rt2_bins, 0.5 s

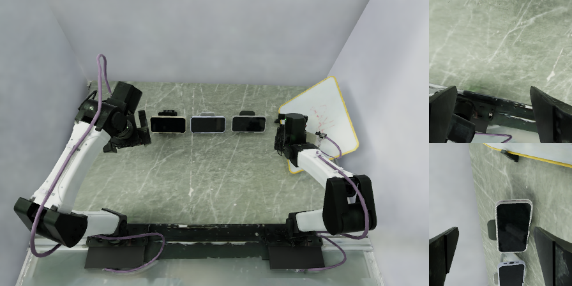R 389 -285 141, 78 -26 -57, -58 1 -81, 87. L 225 250 253, 42 12 -90, 26 -96 0, 87. Camera -199 26 965, 52 -5 -85, -1 -100 5

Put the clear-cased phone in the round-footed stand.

0 128 128 128 128 128 129 0 128 128 128 128 128 128 0
